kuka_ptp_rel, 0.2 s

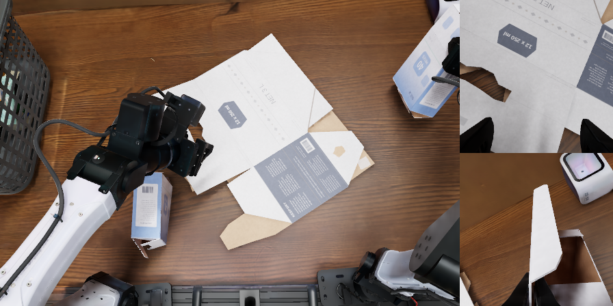R joints -35 89 69 -20 -28 6, 409 -436 228, 83 -1 -56, -27 -88 -39, 2. L joints -26 74 54 -34 12 3, 287 68 169, 42 -45 -79, -59 -80 14, 60. Camera 9 -30 870, 33 4 -94, -7 -99 -7

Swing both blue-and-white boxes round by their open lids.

R: PTP_REL {A1 -0.16, A2 1.57, A3 9.33, A4 -16.09, A5 2.70, A6 -2.32}
R: GRIP(0.0)
L: PTP_REL {A1 -2.52, A2 -1.92, A3 -5.11, A4 9.66, A5 1.02, A6 1.78}
